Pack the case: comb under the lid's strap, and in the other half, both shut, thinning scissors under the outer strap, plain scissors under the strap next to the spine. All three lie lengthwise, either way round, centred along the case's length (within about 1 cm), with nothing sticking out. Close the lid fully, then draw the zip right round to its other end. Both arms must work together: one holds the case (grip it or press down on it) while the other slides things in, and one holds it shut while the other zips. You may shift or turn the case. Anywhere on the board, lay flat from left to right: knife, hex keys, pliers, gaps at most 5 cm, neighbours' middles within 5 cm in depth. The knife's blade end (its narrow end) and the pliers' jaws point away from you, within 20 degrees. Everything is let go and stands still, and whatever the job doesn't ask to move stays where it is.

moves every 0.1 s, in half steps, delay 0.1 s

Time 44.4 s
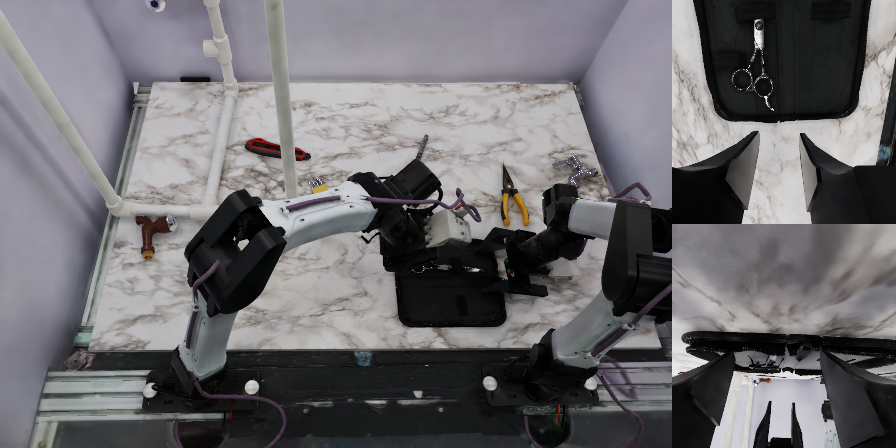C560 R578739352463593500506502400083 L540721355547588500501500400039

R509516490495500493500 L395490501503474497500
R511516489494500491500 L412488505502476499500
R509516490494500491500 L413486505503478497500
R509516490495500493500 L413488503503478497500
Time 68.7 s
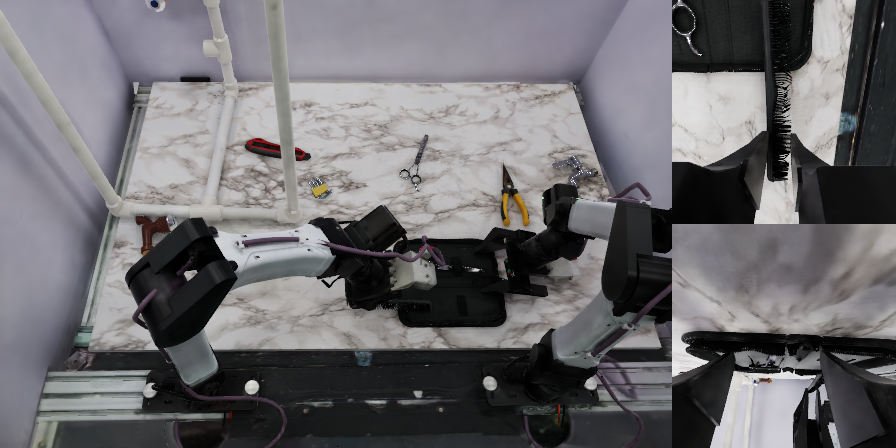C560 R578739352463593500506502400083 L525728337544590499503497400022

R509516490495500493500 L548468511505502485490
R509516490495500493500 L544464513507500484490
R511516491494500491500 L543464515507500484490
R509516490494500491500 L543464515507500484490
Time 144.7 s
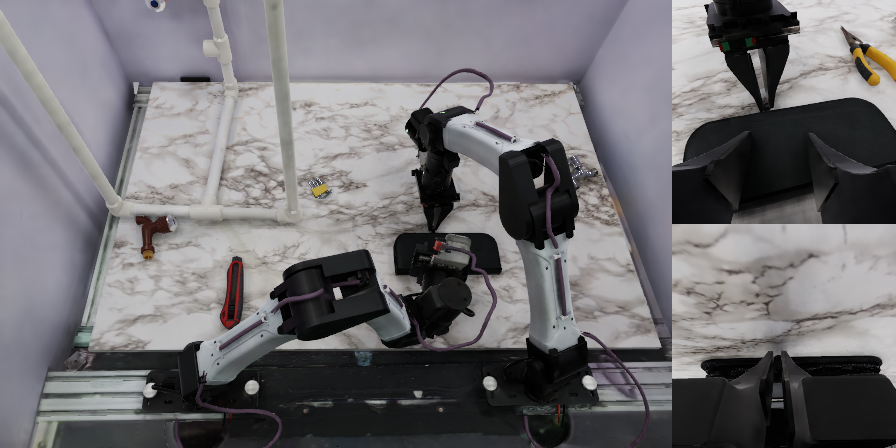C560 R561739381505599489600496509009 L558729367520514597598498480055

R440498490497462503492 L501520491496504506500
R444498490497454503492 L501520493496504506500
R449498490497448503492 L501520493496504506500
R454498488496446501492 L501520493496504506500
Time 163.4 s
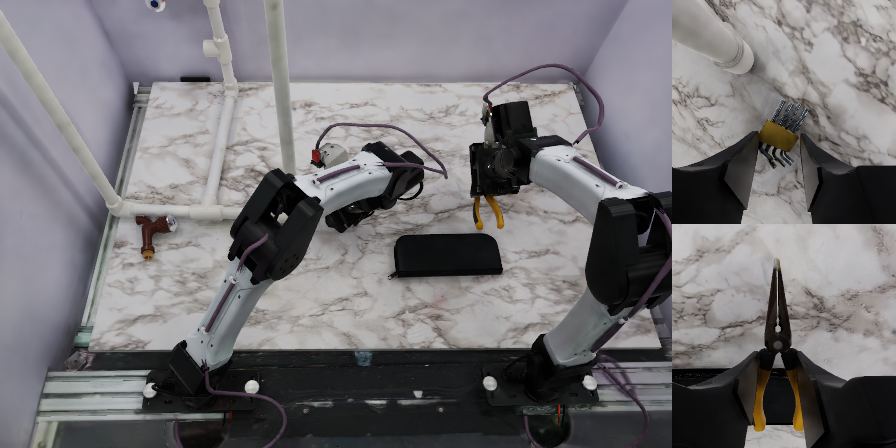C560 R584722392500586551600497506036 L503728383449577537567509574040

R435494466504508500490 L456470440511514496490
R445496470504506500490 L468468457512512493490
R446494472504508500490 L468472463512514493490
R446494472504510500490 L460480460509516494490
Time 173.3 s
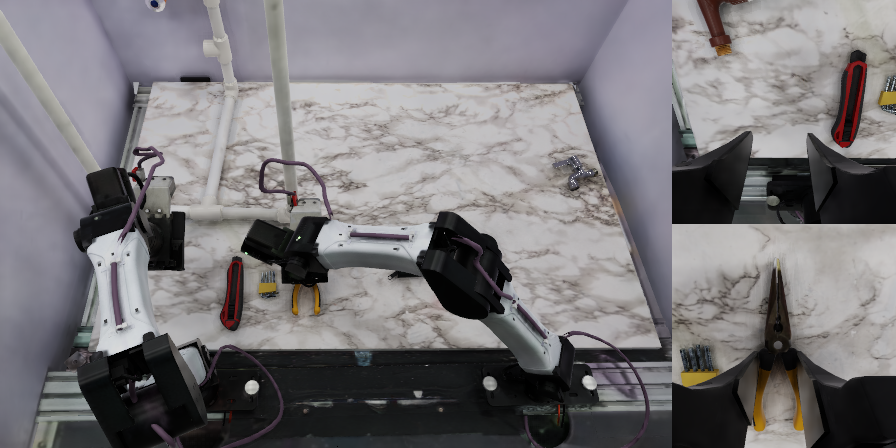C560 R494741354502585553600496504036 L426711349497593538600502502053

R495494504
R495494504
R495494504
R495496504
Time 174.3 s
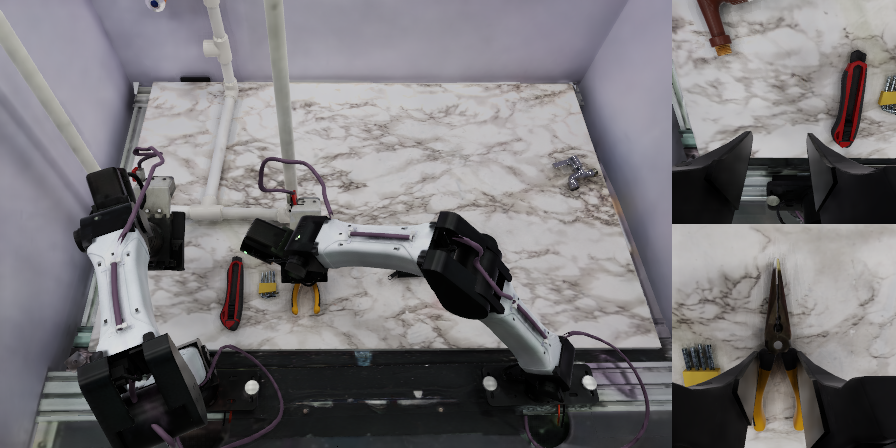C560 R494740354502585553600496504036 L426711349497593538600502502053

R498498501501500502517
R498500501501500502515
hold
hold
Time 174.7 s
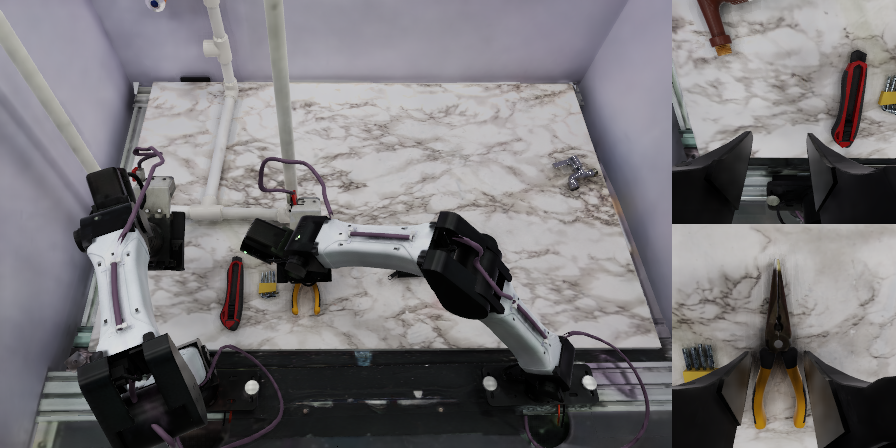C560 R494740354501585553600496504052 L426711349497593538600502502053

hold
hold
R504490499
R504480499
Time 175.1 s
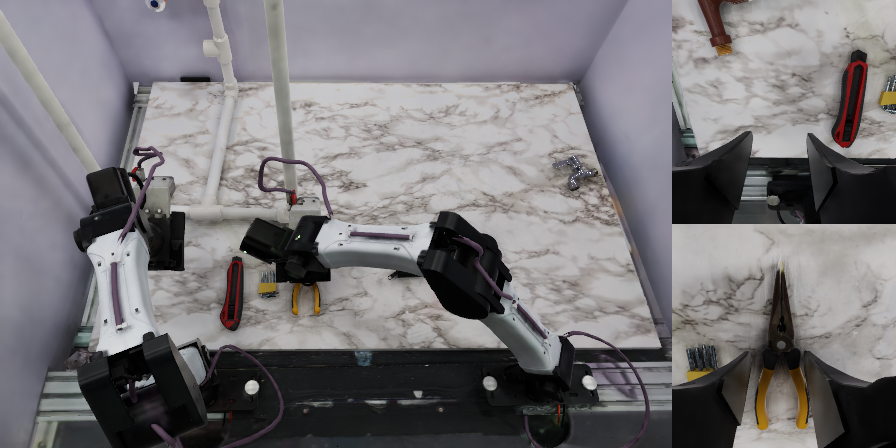C560 R493740354501585553600497504052 L426711349497593537600502502053

R504458499
R504434499
R522410500497492499500
R544398502496486500500
R573408499492476497500
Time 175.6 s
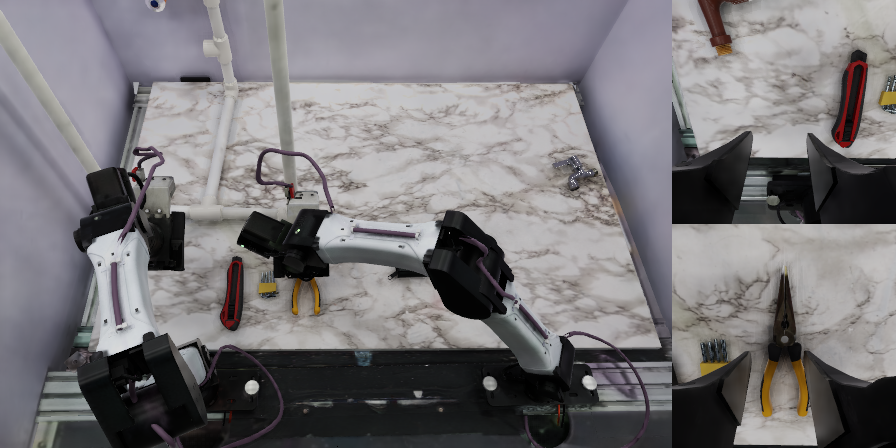C560 R493733355499584554600498505052 L426711349497593537600502502053

R594432499488468492500
R602462497485464489500
R571488495485468491500
R553494492486470493500
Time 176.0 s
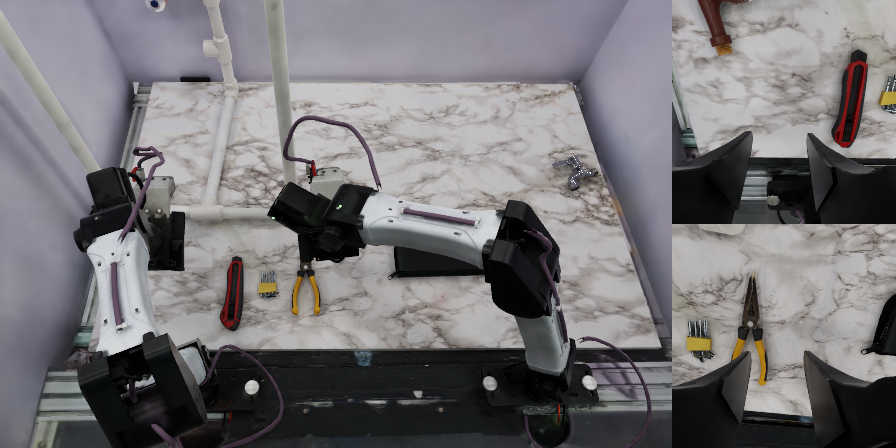C560 R506719357494585552599497515052 L426711349497593537600502502053

R539492491488470496500
R541492490488472496500
R540488492488476498500
R528490495490480502500
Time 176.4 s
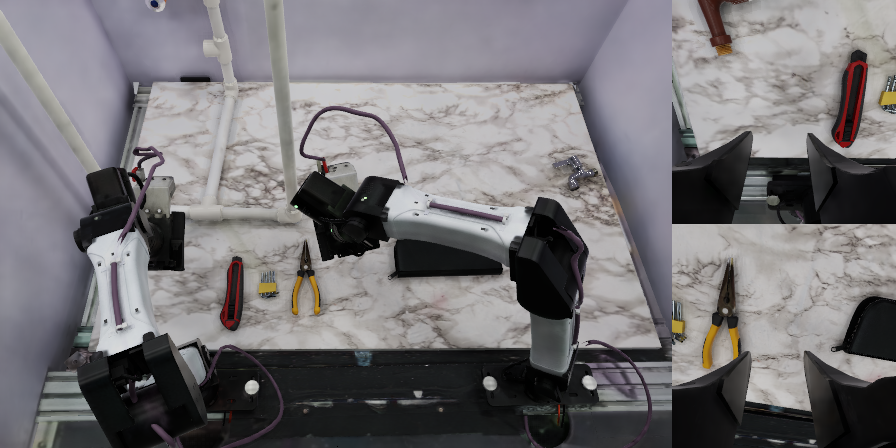C560 R514716357491587548596495526052 L426711349497593537600502502053

R520496492490482502500
R517504489489484500500
R515504490491486499500
R515502490491488499500
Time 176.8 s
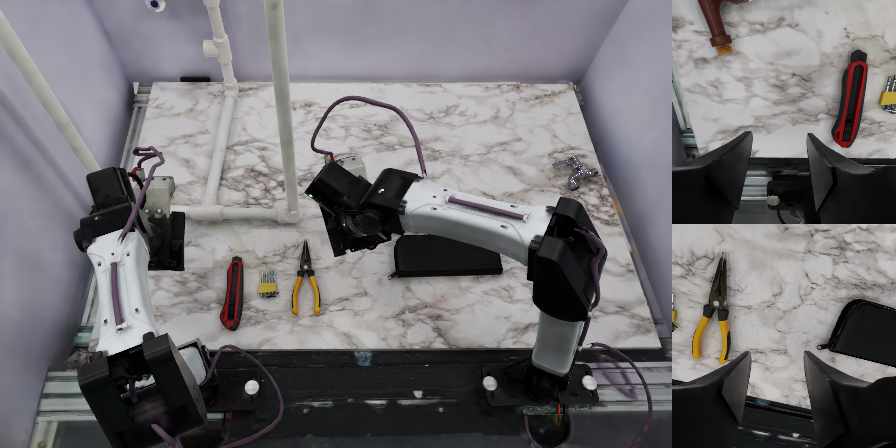C560 R518714358488588546594495532052 L426711349497593537600502502053

R518500491491488499500
R518500491492488501500
R517504489491490499500
R513508488491492499500
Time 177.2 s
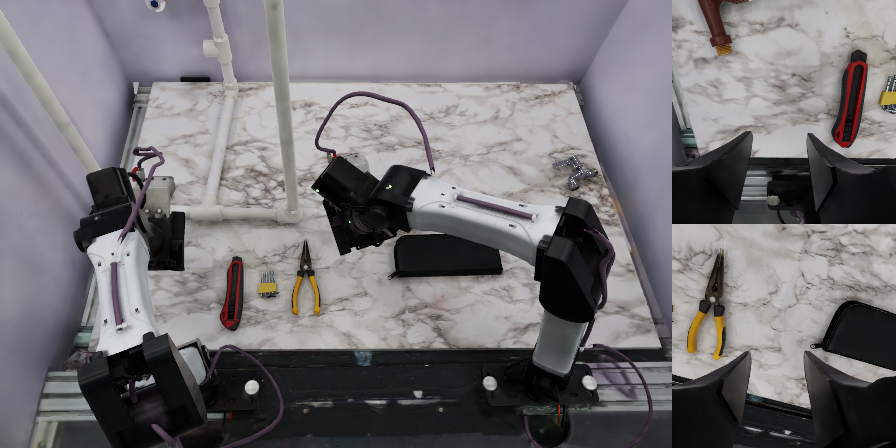C560 R520712358487588545593495536052 L426711349497593537600502502053

R504508488492494501500
R504510488491494499500
R504510488492496501500
R504510490492496501500
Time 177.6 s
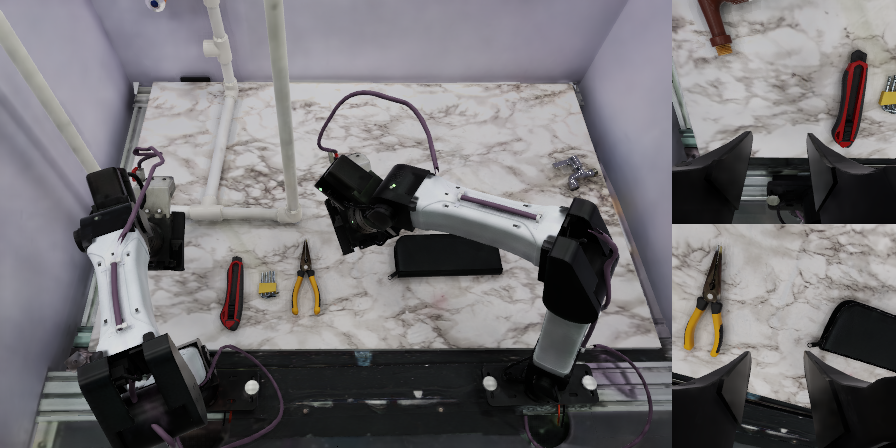C560 R520712358486588545593495537052 L426711349497593537600502502053

R504510490494496500500
R502506495
R499500496
hold
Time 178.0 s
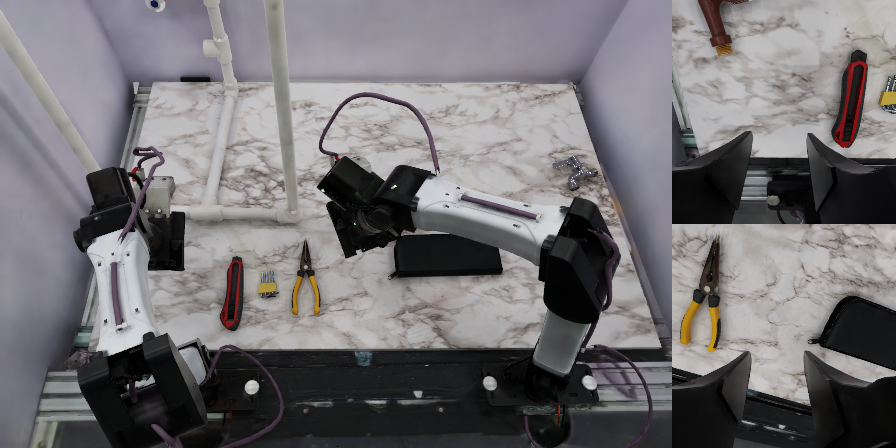C560 R521714357486590542592496539052 L426711349497593537600502502053

hold
hold
hold
hold
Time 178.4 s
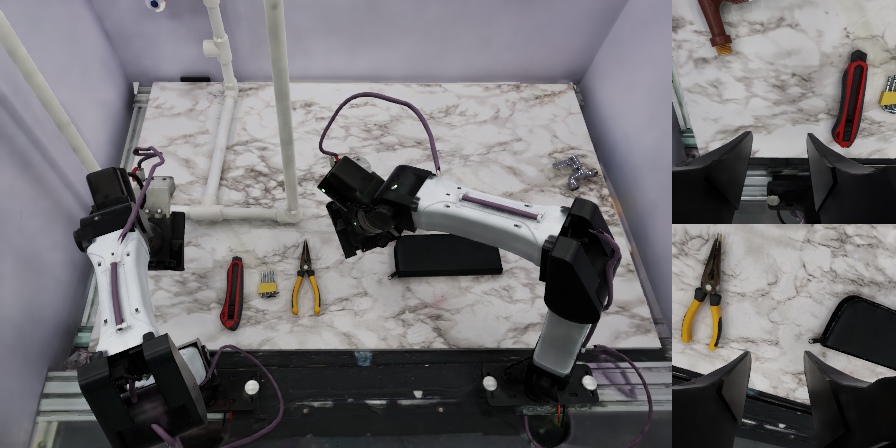C560 R521713357485590541592497539052 L426711349497593537600502502053

hold
hold
hold
hold
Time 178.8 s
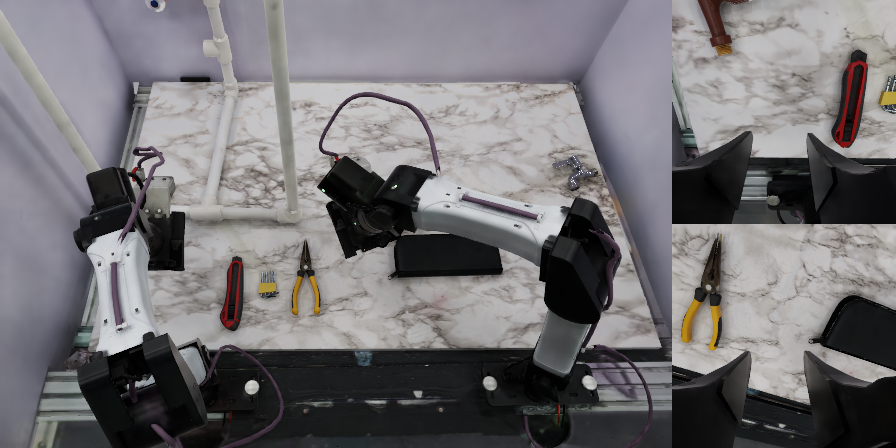C560 R521713357485590541592497539052 L426711349497593537600502502053

hold
hold
hold
hold
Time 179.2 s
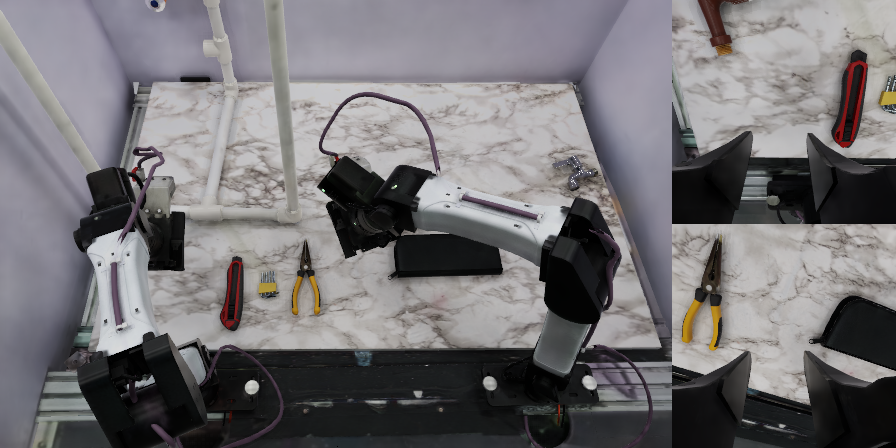C560 R521713357485590541592497539052 L426711349497593537600502502053

hold
hold
hold
hold
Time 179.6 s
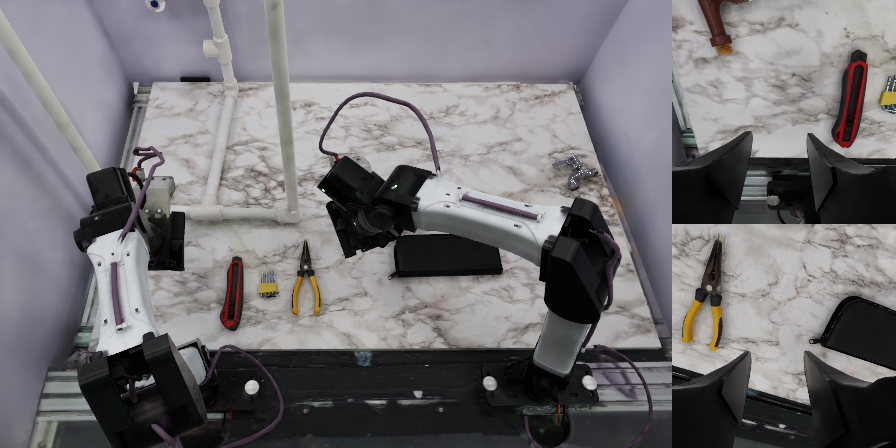C560 R521713357485590542592497539052 L426711349497593537600502502053

done
